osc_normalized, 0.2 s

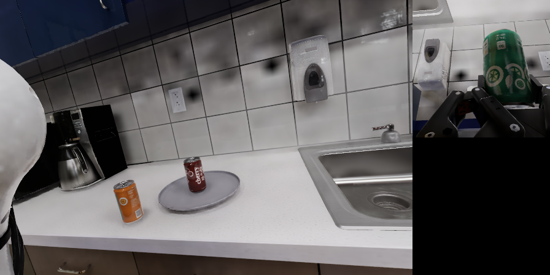R 457 -120 599, 68 -3 -73, 4 100 1, 58. Camera -41 -276 275, 92 35 -17, 31 -93 -19

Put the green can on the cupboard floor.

[0.006, 0.049, 0.311, -0.006, 0.001, 0.002, 0.58]
